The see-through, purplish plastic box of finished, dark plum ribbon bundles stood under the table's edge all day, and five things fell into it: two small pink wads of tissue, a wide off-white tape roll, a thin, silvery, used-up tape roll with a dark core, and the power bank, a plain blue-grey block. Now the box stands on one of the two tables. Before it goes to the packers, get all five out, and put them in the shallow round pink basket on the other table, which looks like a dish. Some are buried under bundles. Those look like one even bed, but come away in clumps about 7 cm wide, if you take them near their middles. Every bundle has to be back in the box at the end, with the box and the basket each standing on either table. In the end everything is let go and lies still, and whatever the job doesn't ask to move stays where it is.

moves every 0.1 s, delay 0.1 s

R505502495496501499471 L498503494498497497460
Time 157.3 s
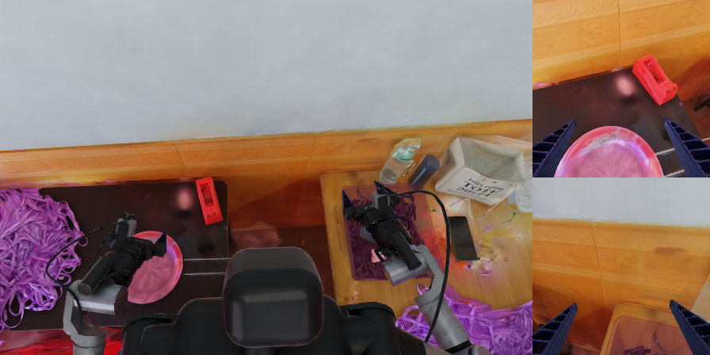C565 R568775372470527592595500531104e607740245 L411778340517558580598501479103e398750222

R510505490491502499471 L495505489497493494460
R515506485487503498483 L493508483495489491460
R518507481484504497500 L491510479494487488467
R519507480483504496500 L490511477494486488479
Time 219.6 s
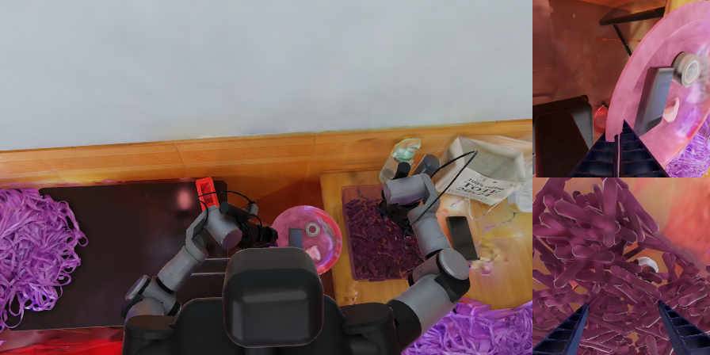C565 R607823354518598498567486427077e599734297 L507815335555583507582444511004e424765285

R502505499
R502507500
R502506499
R502505500
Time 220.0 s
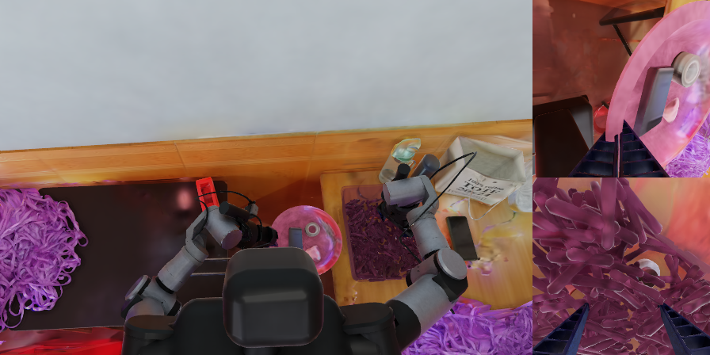C565 R608826354518598498567486427077e598735297 L507815335555583507582444511004e424765285

R502506500
R501505500
R501504500
R502506500
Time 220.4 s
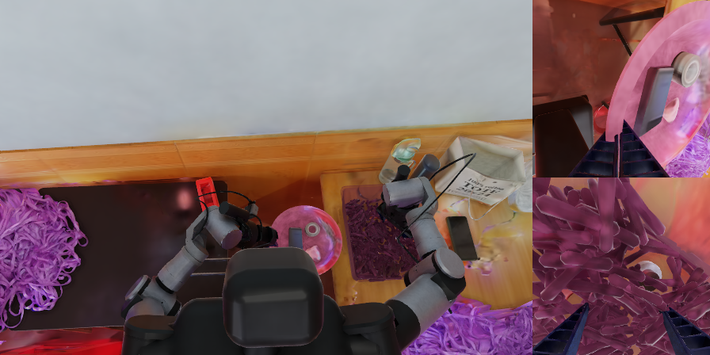C565 R608828354518598498567486427077e597736297 L507815335555583507582444511004e424765285

R502505500
R502505500
R502506501
R501505500
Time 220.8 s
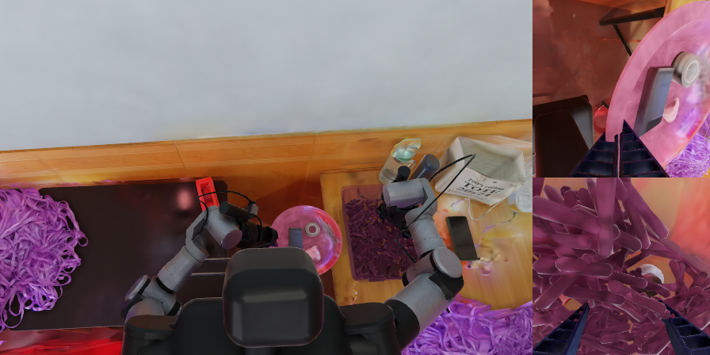C565 R609830354518598498567486427077e596737298 L507815335555583507582444511004e424765285

hold
hold
hold
hold
R500500500500500499460
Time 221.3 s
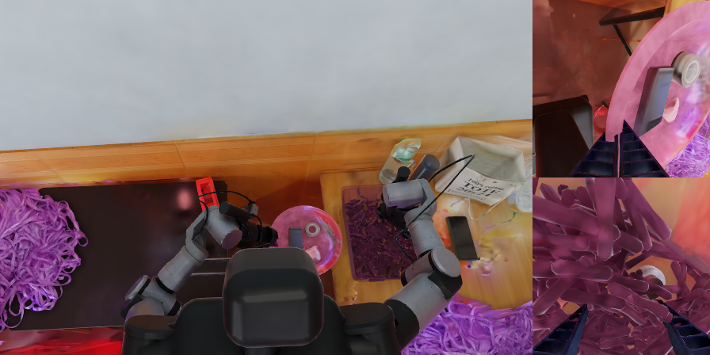C565 R609831354519598498567486427077e596737298 L507815335555583507582444511004e424765285

R500500500500500499460
R498500500500499500460
R499500500500500500460
R500500500500500500460
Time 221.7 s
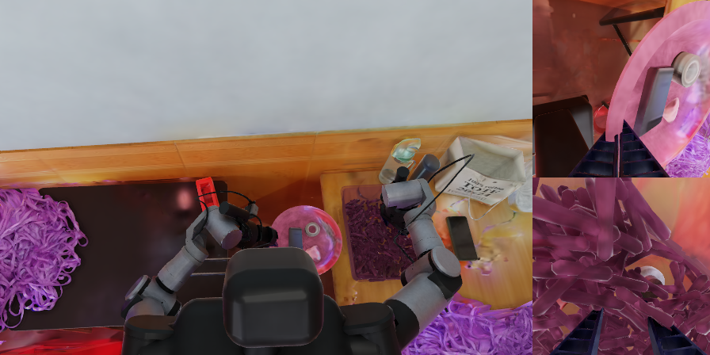C565 R609831354519598498567485427045e596737298 L507815335555583507582444511004e424765285

R500500499500500500460
R500500499500500500460
R501493500
R501486500
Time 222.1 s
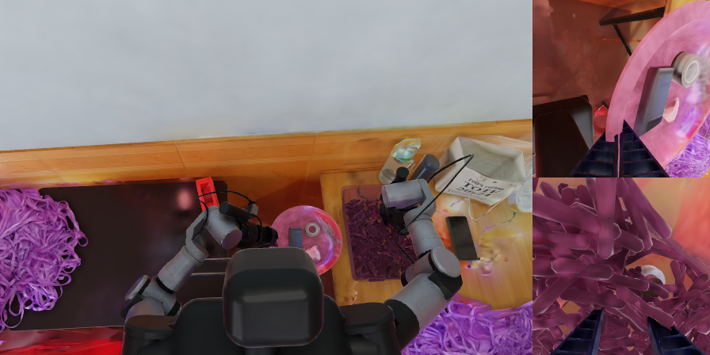C565 R609830354519598498567485427045e596737298 L507815335555583507582444511004e424765285

R500473501
R499464501
R500458502
R500456501
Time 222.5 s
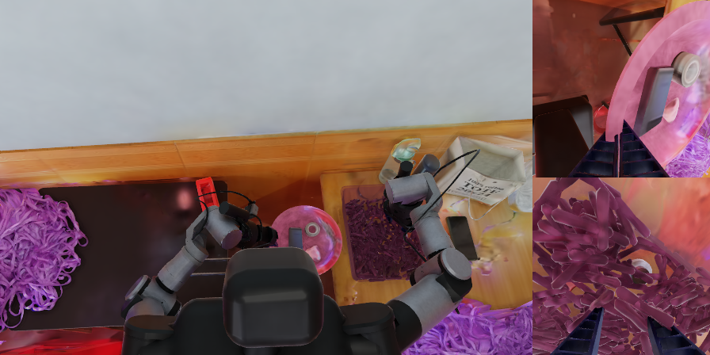C565 R609819353519598498566485427045e600732296 L507815335555583507582444511004e424765285

R500473501
R500490502
hold
hold
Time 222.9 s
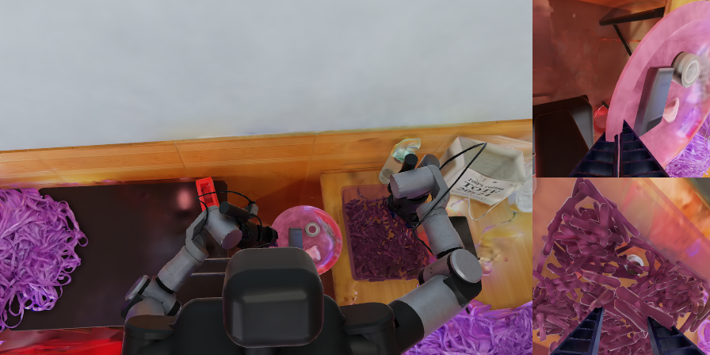C565 R609810354519598498567486427045e604728294 L507815335555583507582444511004e424765285

hold
R495500490501498502490
R489500480502497504490
R485500472503495506490
R482500470504494506490
R486500474503495505490
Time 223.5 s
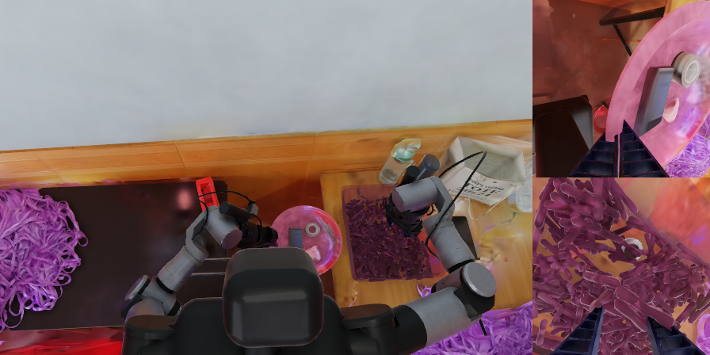C565 R604810345513599502571492430045e609726286 L507815335555583507582444511004e424765285

R485501474502495505490
R485501474503495505490
R486502475503496505490
R492509484502497503490
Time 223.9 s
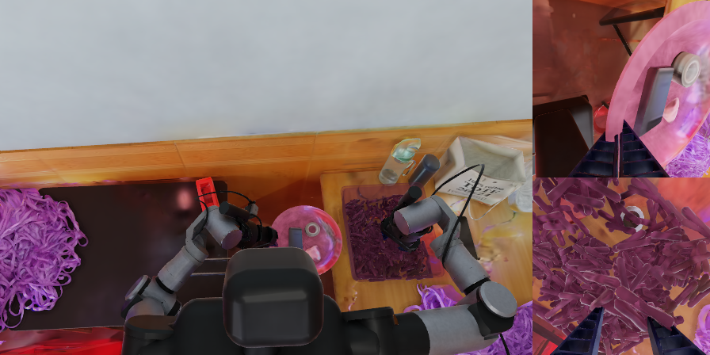C565 R598811335505600507576501434045e614722275 L507815335555583507582444511004e424765285

R496514493
R497514497500499501490
R498512497
R500510497
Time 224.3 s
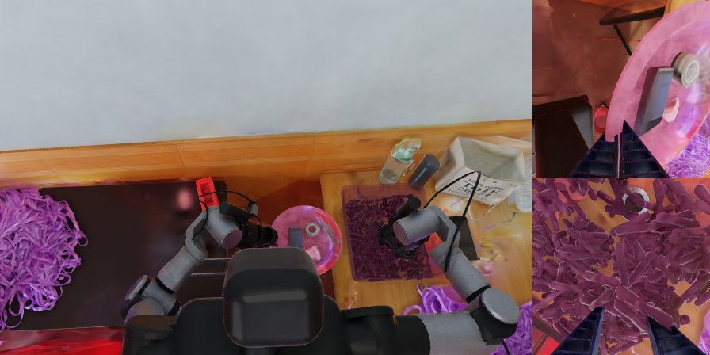C565 R596815332502600508577503436044e615722271 L507815335555583507582444511004e424765285

R500509498
R500508499500500501490
R500508499
R500509498
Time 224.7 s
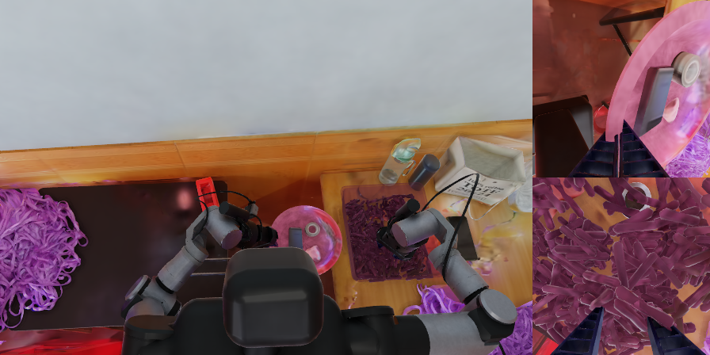C565 R596818331502600508577504436044e615724271 L507815335555583507582444511004e424765285

R501507498
R501504499500500500514
R501502499500500500513
R501502499500500500511
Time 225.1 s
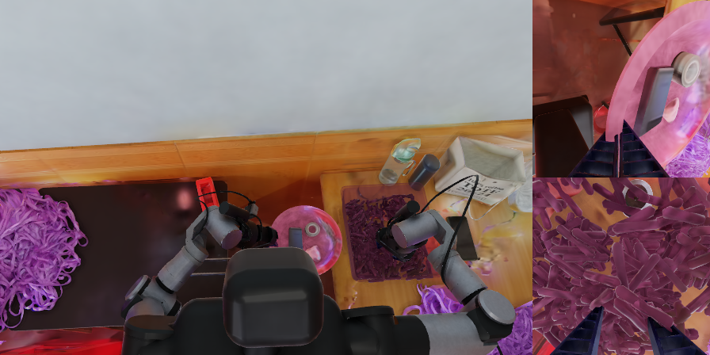C565 R596820331501600508577504436050e614725271 L507815335555583507582444511004e424765285

hold
hold
hold
hold
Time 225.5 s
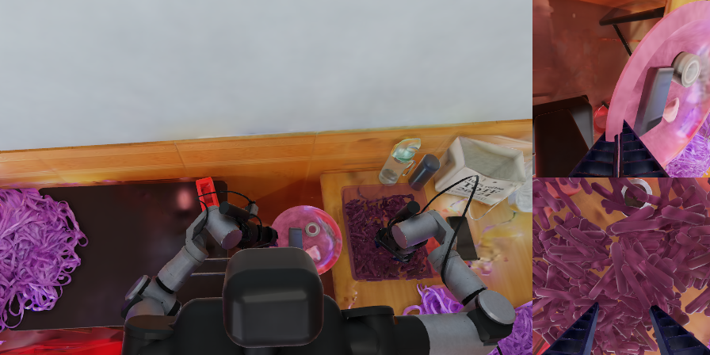C565 R596820331501600508577505436056e614725270 L507815335555583507582444511004e424765285

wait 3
R501488500500500499500
R501476500501501498500
R507467508503505496522
R513466513505508493522
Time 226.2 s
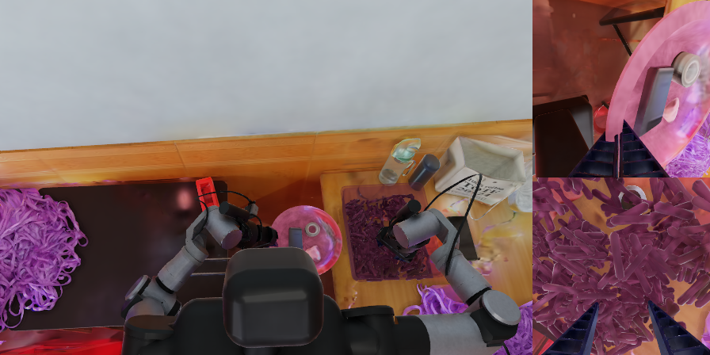C565 R597814331504600509575503434060e615721270 L507815335555583507582444511004e424765285

R518480519506509491512
R518494519505508492500
R514501515504508494500
R509500509503505496500
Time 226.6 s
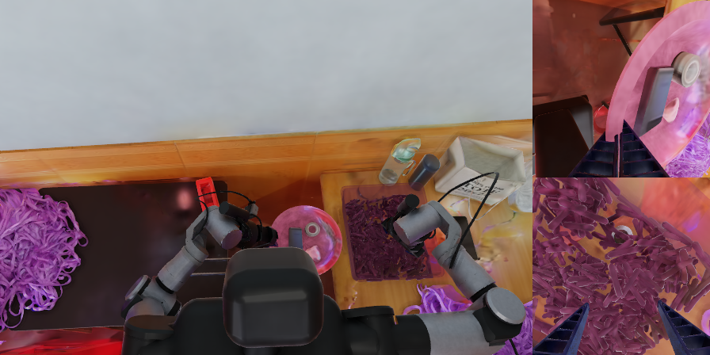C565 R604808338516597515567501426077e616718271 L507815335555583507582444511004e424765285

R506500507502504497500
R508500508502504497500
R508500508502504497500
R507500506502504497500
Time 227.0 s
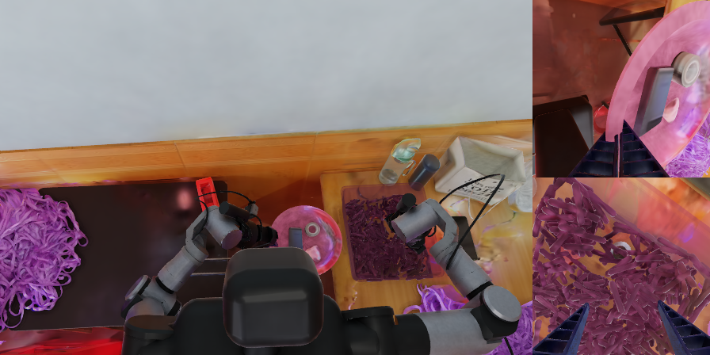C565 R608808341522596518562500422077e615720273 L507815335555583507582444511004e424765285

R505500506501503497500
R505500505501502498500
R505500506502503498500
R505500506502503497500
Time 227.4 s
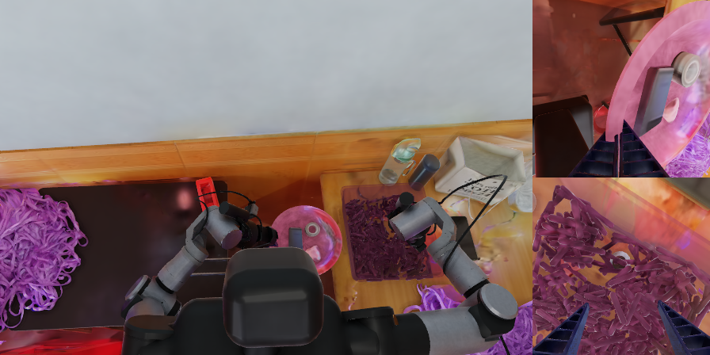C565 R610809343526595519559500419077e615722274 L507815335555583507582444511004e424765285

R503500503
hold
hold
hold
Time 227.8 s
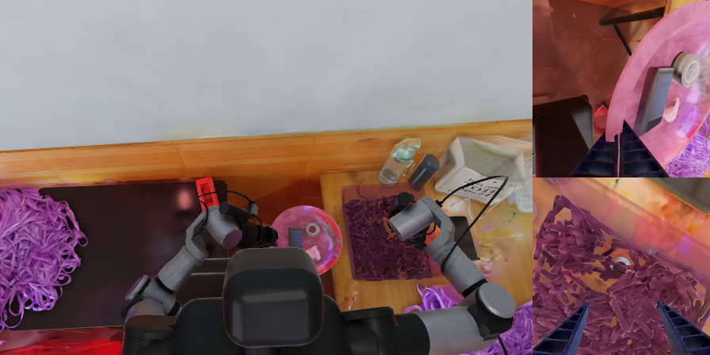C565 R611809344529594519557499418077e614723274 L507815335555583507582444511004e424765285

hold
R504508502500497501500
R507517504500494501500
R508524503500496501500
R508523503500497500500
R507519503
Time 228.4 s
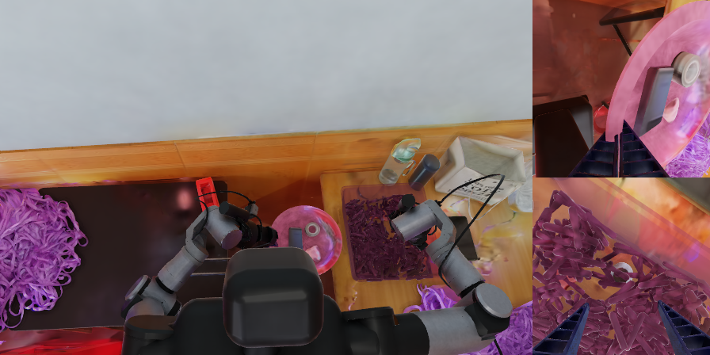C565 R614815346526594521562500422077e613725274 L507815335555583507582444511004e424765285

R503511502
R502509502
R502510503
R502510503
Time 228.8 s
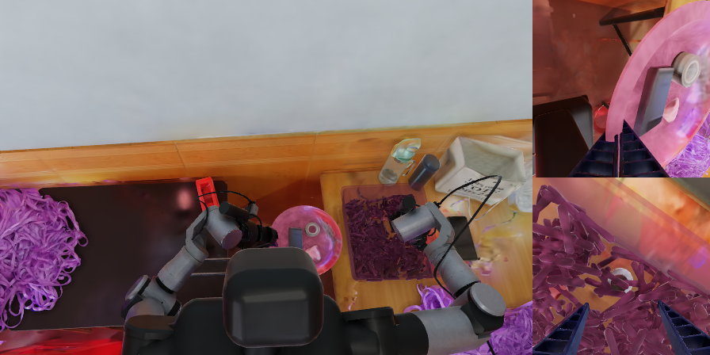C565 R616821347526594521563500422077e612729275 L507815335555583507582444511004e424765285

R502508503
R502507503
R501507502
R501507502
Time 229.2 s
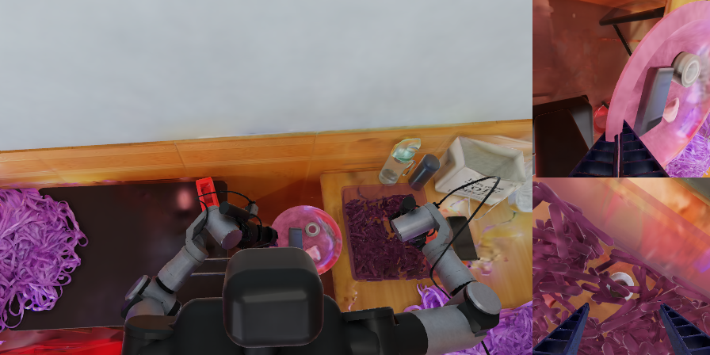C565 R616824348526594521563500422077e611731276 L507815335555583507582444511004e424765285

R501505502
R500502501
hold
hold
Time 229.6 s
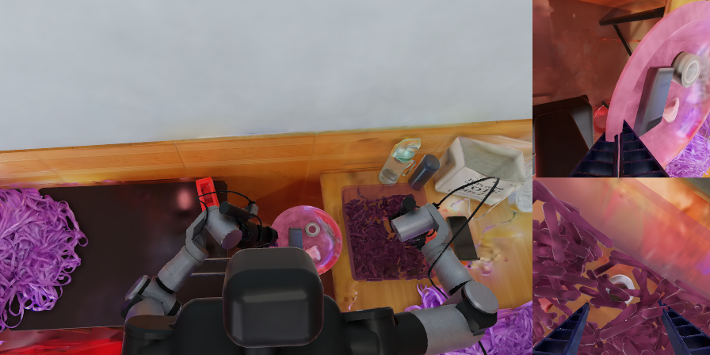C565 R617825348527594521563500422077e610732276 L507815335555583507582444511004e424765285

hold
R500503501
R501506502
R501505501
R501504501
R502506502
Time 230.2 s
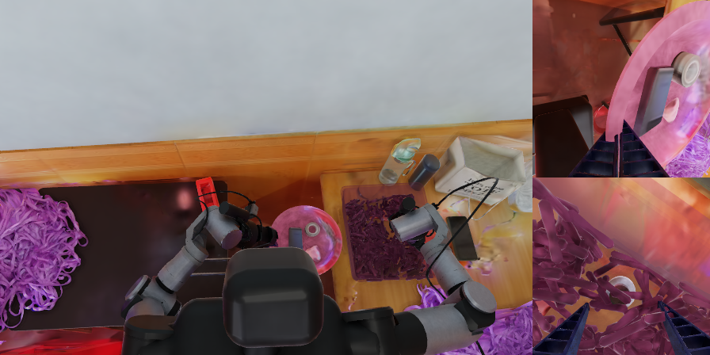C565 R617827348526594522563500422077e610733277 L507815335555583507582444511004e424765285

R502505501
R502505501
R502506502
R501505501
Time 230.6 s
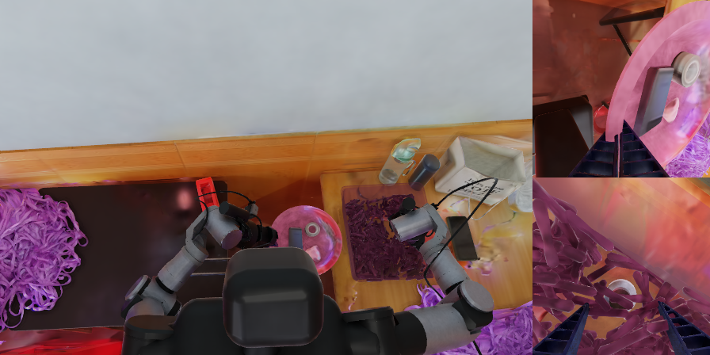C565 R618829349526594522563500422077e609734277 L507815335555583507582444511004e424765285

R501505501
R501506502
R501505501
R501505501
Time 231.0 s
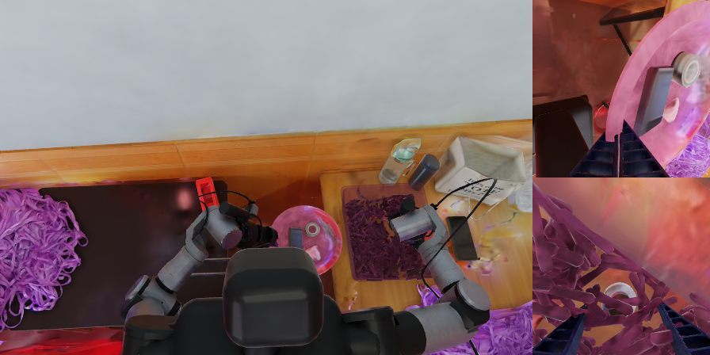C565 R618831349526594522563500422077e608736278 L507815335555583507582444511004e424765285

R502506501
R502505501
R501502500
hold
